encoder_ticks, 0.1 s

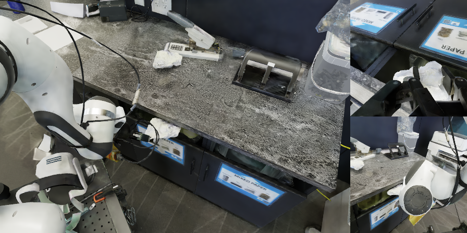R joints 72 16 -29 -148 -105 149 109, 393 247 -30, 69 -15 -71, -39 76 -52, 35. Camera 281 -221 758, 27 53 -81, 89 -46 0
2863,2225,1719,364,857,3744,3283,35

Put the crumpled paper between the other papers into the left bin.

2841,2345,1745,450,726,3756,3431,0
